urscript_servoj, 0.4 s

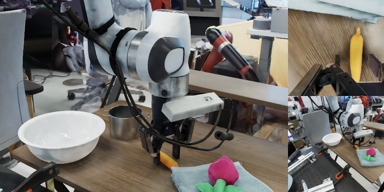R joints 1 43 2 -113 -2 156 -64, 597 27 13, 0 1 -100, -93 37 0, 52. Camera -37 -376 459, 75 56 -36, 60 -80 0
servoj([0.0116, 0.7454, 0.0265, -1.9662, -0.0421, 2.7285, -1.1175])
rq_move(103)

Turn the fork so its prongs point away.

rq_move(229)
